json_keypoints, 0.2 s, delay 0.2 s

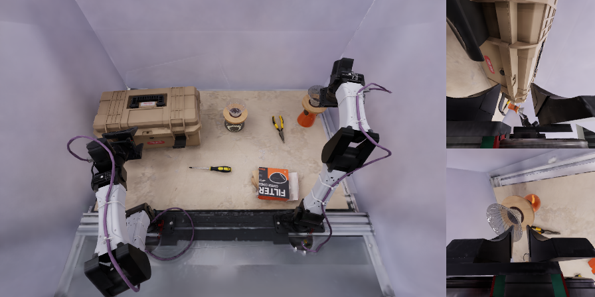R 488 -441 197, 38 -42 -83, -89 8 -45, 29. L 297 349 205, 89 12 -44, 43 6 90, 69. Camera -110 11 854, 48 -1 -88, 0 -100 1
{"right": {"points": [442.4, -391.1, 296.5, 509.7, -443.0, 208.3, 466.1, -439.2, 186.4]}, "left": {"points": [190.2, 334.3, 257.9, 316.3, 351.6, 245.1, 277.8, 346.1, 165.3]}}

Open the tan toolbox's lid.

{"right": {"points": [442.1, -390.8, 298.4, 508.9, -442.9, 209.8, 464.6, -439.1, 188.0]}, "left": {"points": [190.2, 334.3, 257.8, 316.6, 351.6, 245.7, 277.5, 346.1, 164.7]}}
